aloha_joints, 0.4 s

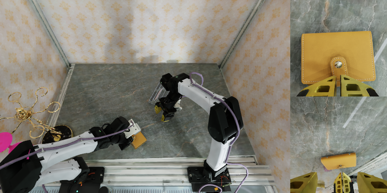R joints 28 110 89 -73 -26 91, 267 -72 103, -27 36 -89, -88 -46 8, 43. L joints -46 69 29 -18 5 6, 169 79 42, 27 -46 -85, -83 -56 3, 0. Camera -100 21 829, 56 -2 -83, 0 -100 2
[-0.801, 1.202, 0.506, -0.311, 0.083, 0.099, 0.00, 0.493, 1.919, 1.554, -1.273, -0.457, 1.591, 0.46]

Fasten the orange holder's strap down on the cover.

[-0.826, 1.405, 0.787, -0.563, 0.025, 0.099, 0.00, 0.464, 1.876, 1.609, -1.330, -0.502, 1.545, 0.48]
